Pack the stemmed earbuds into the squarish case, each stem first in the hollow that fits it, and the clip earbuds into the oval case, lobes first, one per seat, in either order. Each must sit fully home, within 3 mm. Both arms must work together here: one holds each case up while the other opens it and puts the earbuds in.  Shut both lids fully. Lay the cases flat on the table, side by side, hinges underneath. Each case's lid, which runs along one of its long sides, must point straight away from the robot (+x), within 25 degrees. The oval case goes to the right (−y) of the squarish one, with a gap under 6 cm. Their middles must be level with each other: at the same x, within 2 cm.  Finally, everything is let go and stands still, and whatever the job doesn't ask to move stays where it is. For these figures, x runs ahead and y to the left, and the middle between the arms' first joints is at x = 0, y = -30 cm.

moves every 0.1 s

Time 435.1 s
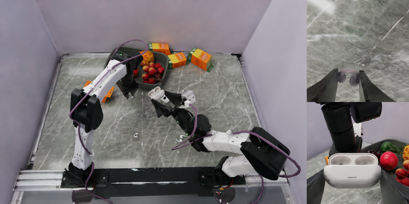C558 R508672368439464571572512568068 L472709391484597518581502558027

R499490502 L470458516513499506500
R498485502 L467458515513499508500
R499488501 L472463514512499506500
R487498508500500498490 L470461512513499507500
R475508514500501497490 L468461510513498507500
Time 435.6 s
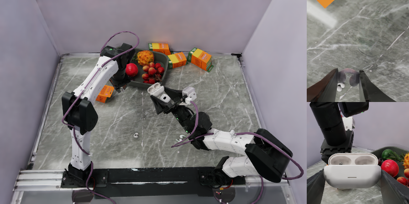C558 R507666370440461570572512569068 L462698393477594526580502560027

R463515521500501496490 L463457510514498508500
R469515517500502496490 L469463510512498507500
R470512512502503498490 L468462508513497508500
R470506510504504500490 L467462507513497509500
R463507512505505500490 L463460505514497510500
